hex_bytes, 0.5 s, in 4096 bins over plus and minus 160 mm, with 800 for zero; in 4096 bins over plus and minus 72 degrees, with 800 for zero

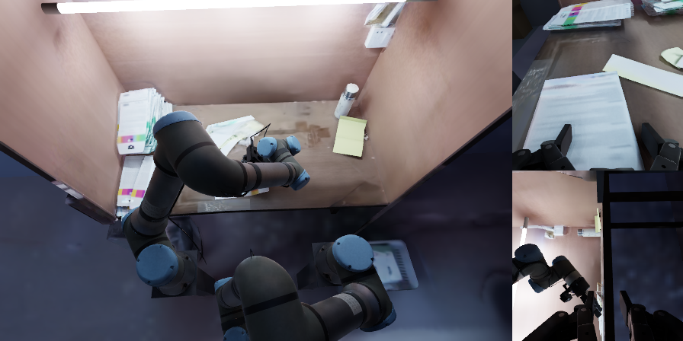R 34 1065 170, 35 -1 94, 1 100 0, 35. L -84 1059 543, -76 64 -8, -6 6 100, 88. Camera 1068, 0 88 47, 100 0 0

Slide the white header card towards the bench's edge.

80080080080080080096E7E474E7EC800800800000
